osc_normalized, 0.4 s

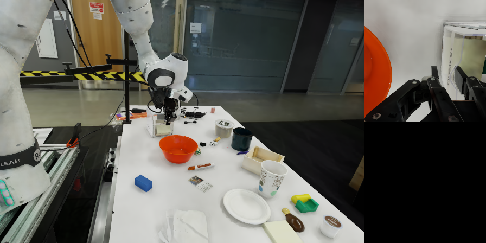R 450 412 114, -7 31 -95, -24 92 31, 24. Camera 340 -513 514, 18 90 -39, 98 -16 8

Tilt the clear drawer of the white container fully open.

[0.041, -0.166, -0.108, -0.325, -0.077, -0.002, 0.42]
